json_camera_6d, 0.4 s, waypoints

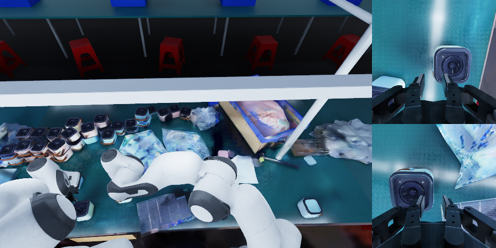R -316 346 1019, 1 66 75, 98 -14 11, 30. L -572 367 958, -1 66 76, 16 75 -65, 30. Camera 1114, 1 -65 -76
{"right": {"position": [-0.316, 0.346, 1.019], "rotation": [-0.184, -0.736, 0.652, 0.983, -0.144, 0.114], "gripper": 0.030}, "left": {"position": [-0.572, 0.367, 0.958], "rotation": [0.987, -0.112, 0.111, 0.158, 0.747, -0.646], "gripper": 0.030}}

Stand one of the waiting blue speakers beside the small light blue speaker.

{"right": {"position": [-0.321, 0.358, 1.038], "rotation": [-0.169, -0.749, 0.641, 0.986, -0.124, 0.115], "gripper": 0.030}, "left": {"position": [-0.572, 0.368, 0.958], "rotation": [0.987, -0.112, 0.112, 0.158, 0.747, -0.646], "gripper": 0.030}}
